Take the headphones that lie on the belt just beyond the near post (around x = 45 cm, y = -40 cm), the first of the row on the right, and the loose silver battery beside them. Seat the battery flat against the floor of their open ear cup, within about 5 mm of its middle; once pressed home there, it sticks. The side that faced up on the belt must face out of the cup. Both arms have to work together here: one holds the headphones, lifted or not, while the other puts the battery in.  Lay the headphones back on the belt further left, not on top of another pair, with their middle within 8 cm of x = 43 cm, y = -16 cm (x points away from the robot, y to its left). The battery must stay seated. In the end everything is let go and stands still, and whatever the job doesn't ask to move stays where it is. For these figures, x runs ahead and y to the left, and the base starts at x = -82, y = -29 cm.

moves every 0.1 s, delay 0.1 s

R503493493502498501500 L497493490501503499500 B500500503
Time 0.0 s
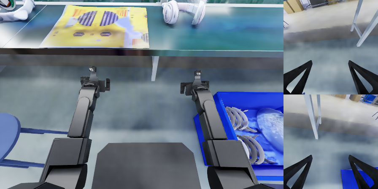C559 R580632346510554584599485498099e586607227 L443626350491550586599516502100e435605229

R505483487504496501500 L493484481503506498500
R512472474506494502500 L482473465504510498500
R518464468507493502500 L475465458505512497500
R522458467509493500500 L473453462507512498500
R517455469510492502500 L479447468507513497500
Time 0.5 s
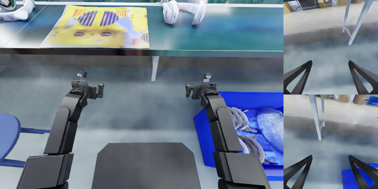C559 R583624337499549587599492506099e592605218 L440619335511548587598508484100e424601218

R514453474510491502500 L484439483508513498500
R514450479510491501500 L485435494507513499500
R512446489510490502500 L488435501507513497500
R509445494511490502500 L487432505508512498500
R509446498511490501500 L488433506508512498500
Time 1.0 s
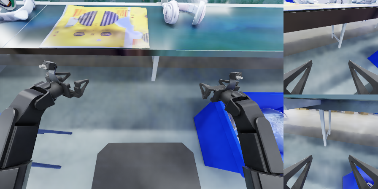C559 R590603327482534592598499520099e605598206 L435592327538538584591500459100e405589212

R507447499510490502500 L489434505507512498500
R508446501510490502500 L488437505506512498500
R507444502511490502500 L488438505507512498500
R507441504512491502500 L489441509504510499500
R506441503512490502500 L492442512502509499500
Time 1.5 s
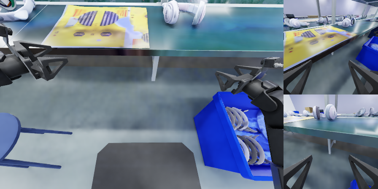C559 R594577327463516591593504537099e619589209 L432557328562526574577499436100e389572224

R506446501509488500495 L506446519499508503484
R510450500505487499495 L517455525494505507484
R512470501500489496486 L524463523494504507476
R512487502497493494489 L523471521495502507485
R508495500495493496495 L524478519494502506493
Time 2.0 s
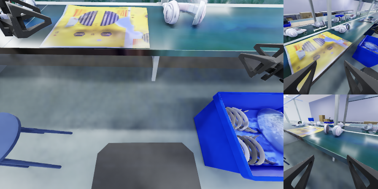C559 R596559326446510583584501554085e631578214 L437537337565536567571501430070e382557242

R503496500497494496500 L518485513497502503500
R504499501497495495489 L519482514497502503484
R502501498495494495489 L519486518492500506483
R504502499494494494494 L525474521496502505492
R503499500497495496500 L518480514498501503500
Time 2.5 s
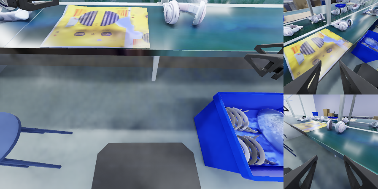C559 R597559324438522575577500564071e638569216 L448527346562551560570501428048e386549260

R503499501497496497490 L513489513496500503484e502476518
R502500500496496497490 L512492512495500503484e499472515
R503499500497497496494 L509487511497500504492
R502498500498497497500 L505489508498500503500
R501499500499497498500 L507493508498500502500
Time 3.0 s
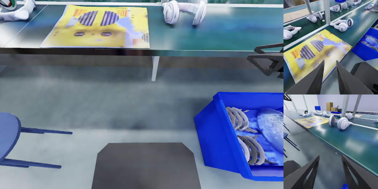C559 R598560324435528571574501567060e642563217 L452523350558557558570501428032e388541269

R502498501499498498500 L509495507498500501500e499479506
R502497501 L507494506498500501500e496475503
R501497500499498498500 L500495504498499503500
R501498500499498498500 L500495505498499501500
R502497501499498498500 L504496505
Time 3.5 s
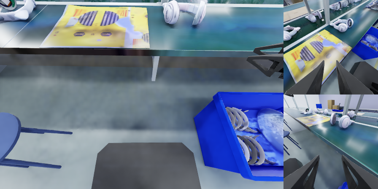C559 R599560323434532568572500569060e643561218 L455521353556561556570501428032e388533273

R501498500 L505495504e498482502
L504497502e497483500
L496500501499499503500
L496499501
L498498501
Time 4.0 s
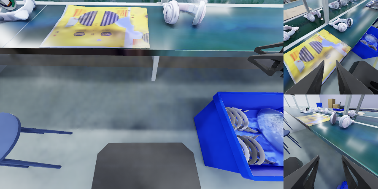C559 R599560323434533568572500570060e644560218 L457520354557562554569500427032e388529274

L499497501
L499498501
hold
hold
hold
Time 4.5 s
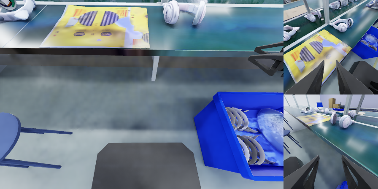C559 R599560323434533567571500570060e644559218 L457519354557562555569500428032e388528274

hold
R500493500e500492501 L499493500e499493499
R500486500e500485501 L499486500e499486499
R500482500e499481501 L499480499e500482499
R497481499e496481500 L499481500e500483499
R494481498e493481500 L499484500e501483499
R493481497e490479499 L499484500e501483498
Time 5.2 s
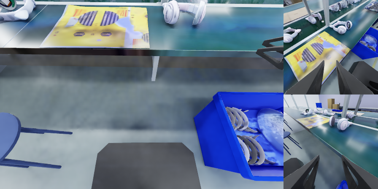C559 R601554324434533568572501569060e646553219 L457513354557561555569501428032e388522274

R494474498e490473499 L501479499e501476498
R495466498e491466498 L502463498e501465499
R494462497e490462498 L501458498e501461499
R494460497e490459498 L500462500e501462498
R493460497e489458498 L500464501e502463499
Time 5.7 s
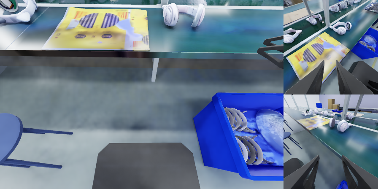C560 R595552327434533567572502570060e641552222 L451511356556562555569501428032e382521276

R493467497e487465498 L500470500e502470498
R493474497e486472498 L500477500e501477498
R493471497e485470498 L500474499e501474498
R494473498e486472498 L500477499e501476498
R493470497e486468498 L500471499e501472498
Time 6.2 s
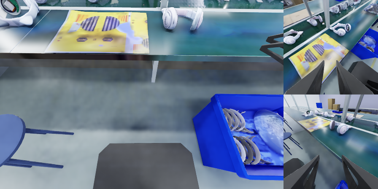C560 R595548328434533567571501570060e643548223 L451507357556562555570501428032e382517276

R494472498e486471498 L500474499e501475498
R493469497e485468498 L500471499e501471498
R494472498e485470498 L500473499e501474498
R493475497e485474498 L500477499e501478498
R494471498e485469498 L500473500e502474498
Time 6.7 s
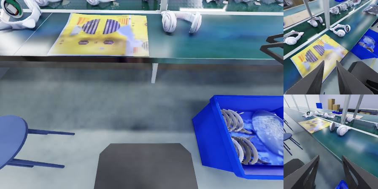C559 R595551325435533568572501569060e642550219 L452510356557562554569501427032e382519276

R494473498e486471498 L501475499e502476499
R494470498e485468498 L501471499e502472499
R494473498e485471498 L501473499e502474499
R494470497e485468498 L501470499e502471499
R494472498e485470498 L501472499e502474499
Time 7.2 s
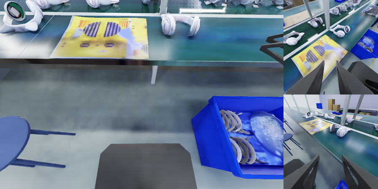C560 R596550326434533567572501570060e643549221 L452509356556562555569500428032e383518276

R494475497e485474498 L501475499e502477499
R494471497e485469498 L501473499e502473499
R494473498e486471498 L501475499e502475499
R494474498e485472498 L501474499e502475499
R494477498e486475498 L501477499e502478499
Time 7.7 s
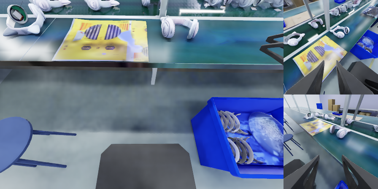C559 R590549326434533567571501570060e638548221 L446508355556562555570500428032e377518274

R494479498e486477498 L501480499e502481499
R495482498e486480498 L501482499e502483499
R495484498e486483498 L502481499e502483499
R495484499e487484498 L503480499e502482499
R497485499e488483498 L503480498e502482499
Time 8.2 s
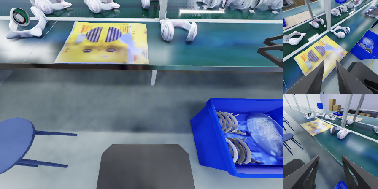C560 R593551325434533567571500571060e641551220 L449512355555562555571499429032e381521273

R498485499e490482498 L504481498e502483500
R499484499e491481498 L504482499e502484500
R500485500e493481498 L504483499e502483500
R501486500e494481499 L502483499e501483499
R500492498e493485498 L497488501
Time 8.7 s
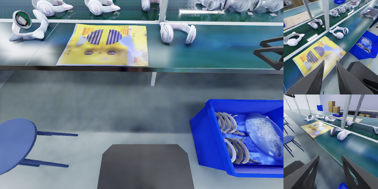C560 R596559328433533567570499571060e644559224 L454517357555561556570502429032e386528276

R501490500e493487499 L499498500e501493498
R500494498e493488499 L502491502e501488499
R499497499e492491499 L496499502
R499498498e492492499 L494504502
R499498498e492492499 L494504502
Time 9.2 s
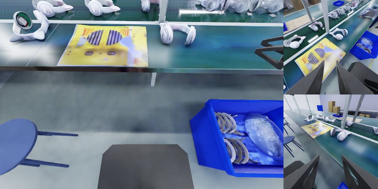C560 R595558325433531567571502570060e642559220 L454516354557561555568501427032e384527274

R499498498e492492499 L494504502
R499498498e492493499 L495504502
R498499499e491494499 L497504501
R498499499e491494499 L499502501
Re491494499
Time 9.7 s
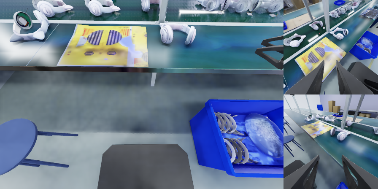C560 R595558325433532567571501570060e643559220 L452517354557562555569500428032e384527274

Re491495499
Re491495499
Re491496499
B505499499
B510499499
B515498500
B519498500
B520497500
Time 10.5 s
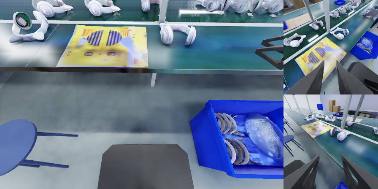C560 R592554326433533567571500571060e640554222 L450513355556562555570500428032e381523274

B521496499
B521496499
B521496500
B521496500
B520496500
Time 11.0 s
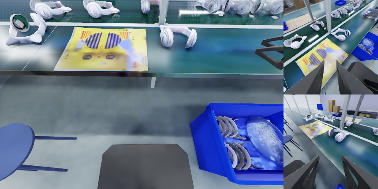C559 R592552327433533567571500571060e640552222 L450512356556562555570500428032e381522275

B520496500
B520496499
B520496499
B520496500
B521497500
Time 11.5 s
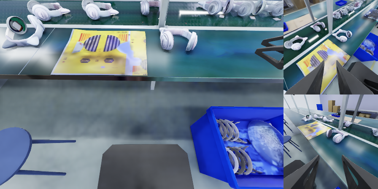C560 R595553326433533567571500570060e642553222 L452512356557562555569500428032e384522275

B521497500
B521497499
B521496499
B521496500
B520496500
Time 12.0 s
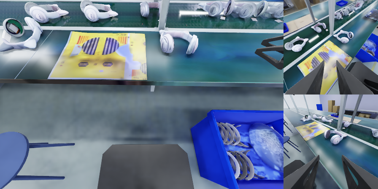C560 R594555325433533567571500571060e642555221 L451514355556562555570500428032e383524274

B520496499
B520496499
B520496500
B521496499
B521496499
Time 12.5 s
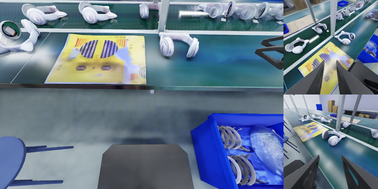C559 R595554326434533567571500570060e642554221 L452513356557562555569500428032e383523276

B521496499
B521496499
B520496500
B520496500
B520496499
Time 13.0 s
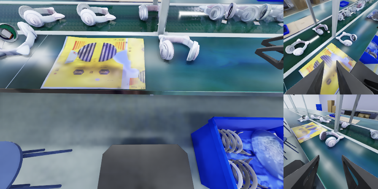C560 R594554328433533567571500570060e642554223 L452513358557562555569500428032e383523278

B520496499
B521496500
B521496499
B521497499
B521497500
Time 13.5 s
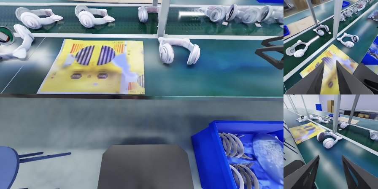C560 R588557327433533567571500571060e636557223 L446516357556562555570500428032e377526276

B521497499
B520496499
B520496500
B520496499
B520496499
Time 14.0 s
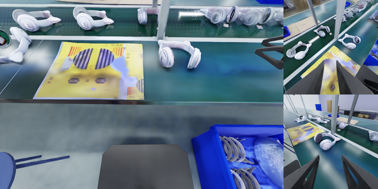C560 R591550330433533566570500571060e640550226 L449509358556562555570500429032e381519277

B521496499
B521496499
B521496500
B521496500
B520496499
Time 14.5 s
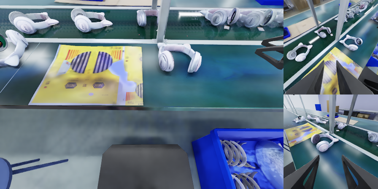C560 R594554326434533567571500570060e641555221 L451514356557562555569500428032e382524276

B520496499
B520496499
B521496500
B521496500
B521496499
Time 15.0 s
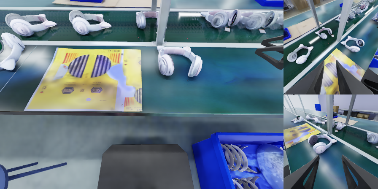C560 R592555326434533567571500570060e640555221 L450514356557562555569500428032e381524276

B521496499
B520496500
B520497500
B520497499
B520497499
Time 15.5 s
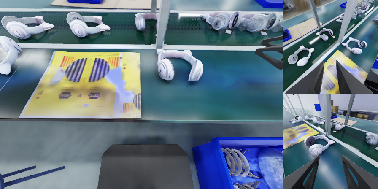C560 R593553328433533567571500570060e640553223 L450513358557562555569500428032e382522278

B521496499
B521496499
B521496499
B521496499
B521496500
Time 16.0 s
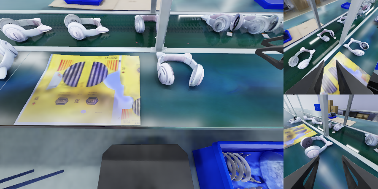C560 R593554326433533567571500571060e641554221 L450513355556562555570500428032e382523274

B520496500
B520496499
B520496499
B521496500
B521496500
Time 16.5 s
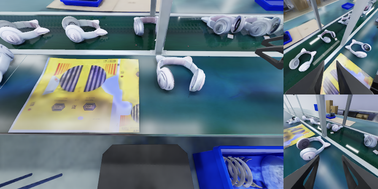C560 R594556321433533567571500570060e642556217 L452515351557562555569500428032e383525271

B521496499
B521496499
B521496500
B520496500
B520496499
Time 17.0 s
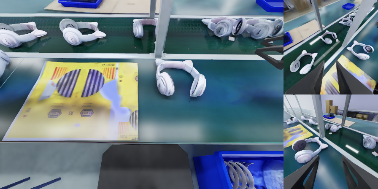C560 R595553329433533566570500571060e644553225 L453512358556562555570500429032e385522276

B520496499
B520497499
B521497499
B521497499
B521496500
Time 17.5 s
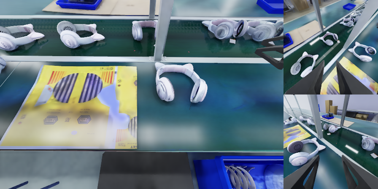C560 R592552323433533567571500570060e640552218 L450511352557562555569500428032e381521272

B521496500
B521496499
B520496499
B520496499
B520496499
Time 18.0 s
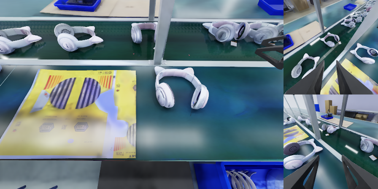C560 R593553326434533567571500570060e640554221 L451513357557562555569500428032e382523276

B521496500
B521496500
B521496499
B521496499
B521496499
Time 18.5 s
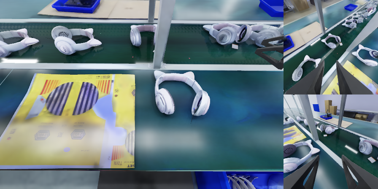C559 R594554327433533567571500570060e642554223 L452513357557562555569500428032e383523277

B520496499
B520496500
B520496500
B520497499
B521497499
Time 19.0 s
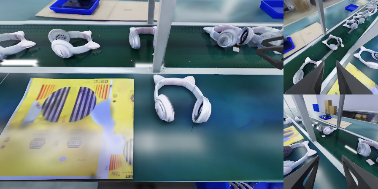C560 R593553331433533567571500571060e642554226 L451513360556562555570500428032e383523279

B521497500
B521496500
B521496499
B520496499
B520496499
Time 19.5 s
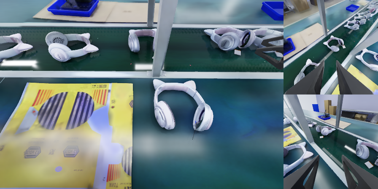C561 R594554325434533568572500570060e641554220 L452513357557562554569500427032e383523277

B520496499
B520496500
B521496500
B521496499
B521496499
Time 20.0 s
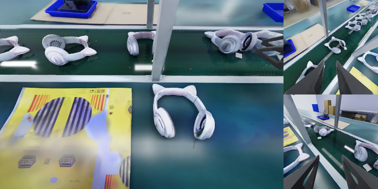C560 R595552327434533567571500570060e642552222 L452512357557562555569500428032e383521277

B521496499
B521496499
B520496499
B515497500
B510498500
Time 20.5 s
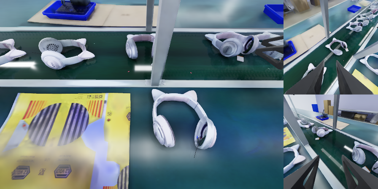C560 R594554326434533567571500570060e641554221 L452514357557562555569500428032e383524276

B506498500
hold
hold
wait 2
R497500504500500496500 L506509504498496501500
R494501507501500491500 L511520508496493501500
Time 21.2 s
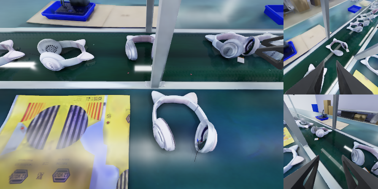C560 R592554328434533568572500570060e639553224 L449513360556562555571500429032e381523280

R490498509503500489500 L520530508494495503500
R488494510504499488500 L525535508494495504500
R487496510503499487500 L525534508494494503500e512499515
R491495506502499492500 L517521502496498502500e506495508
R490494505503499493500 L515520503496497503500
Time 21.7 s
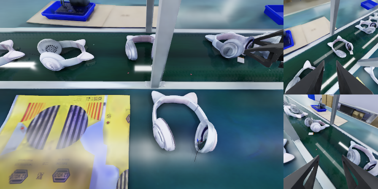C560 R588556333443544569571484568060e639553230 L456530366544571555581495441032e385524286

R491497509503500489500 L517517509497493502500
R487496510503499488500 L525526509495495503500
R490494506503499494500 L520518504496499502500
R489496506503499494500 L515519505496497501500
R488500509502500490500 L512526509495492502500e514499514
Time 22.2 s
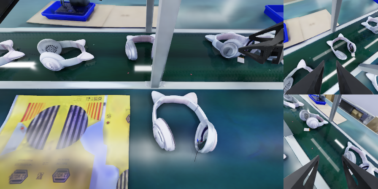C560 R587557337452551571568471567060e639552234 L462536370537574556586495449032e391525292

R482497510503498490500 L521536510493492503500e521500519
R486495506503498495500 L516523506495497503500
R487497506502499495500 L514516508497496502500
R488499509503500490500 L510522512496491502500
R482496511504498489500 L520532512493492502500
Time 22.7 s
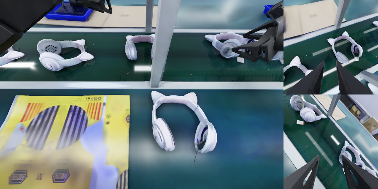C559 R586559340463558573563458566060e640554240 L469550372526580554593494463032e400527295

R485496506502498495500 L517521506495497502500
R487496507502499495500 L511523507495496502500
R488499509502500490500 L508526512495491502500
R483496511504498491500 L516532512494491503500e528502516
R485495507503497495500 L517526505495496502500e521500512
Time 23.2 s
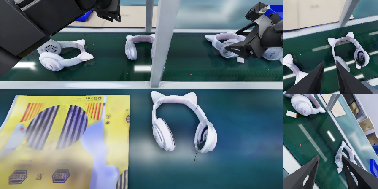C559 R582560345474561575554444563060e637556248 L477563378516585550597495477032e411529302

R489497505502499495500 L509518505496497502500
R491496506502500494500 L504513508497495501500
R487496505502498496500 L507514507497495501500
R489495505502498496500 L511512504498497501500
R491496504502499497500 L507511503498498501500
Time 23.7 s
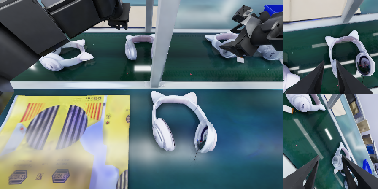C559 R580561347481563576548439563060e635557253 L481570380512588546599495484032e419530306

R491495504 L503511503498498502500
R491496503501499499500 L503510503498497501500
R492495503501499497500 L505510502498498501500
R492494504502499498500 L506509501
R492496503502498498500 L504509501498498501500e508497503
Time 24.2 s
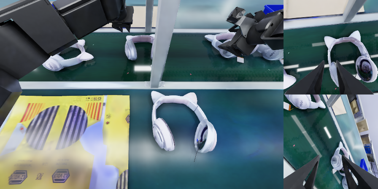C559 R579561348484563576546436562060e634557256 L482573382510589544599496487032e423531308

R492496502 L502507501e506496503
R493495502 L502503500
R494494502 L502496502
R495495502 L502496501
R494495501 L502496501
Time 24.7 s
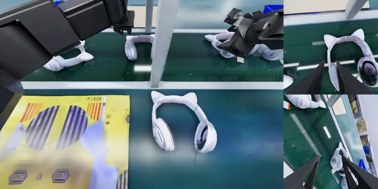C559 R578561348484562577544435562060e634557256 L482576381508590542599496489032e425531308

R496497501 L502496501
R498498500 L502496501
R499497500 L501498500
R499497500
R499498500
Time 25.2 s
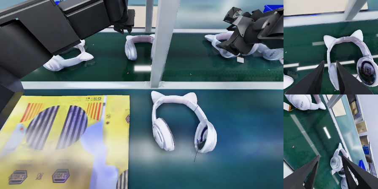C559 R577560349484562577544435562060e633557257 L483575382508590543599496489032e426531309

hold
hold
R498500502501497499500 L500513505494500501500
R496500505502494498500 L500527509488500501500
R496501509504492496500 L497534511488498502500
R498502513505490495500 L493535510491497502500
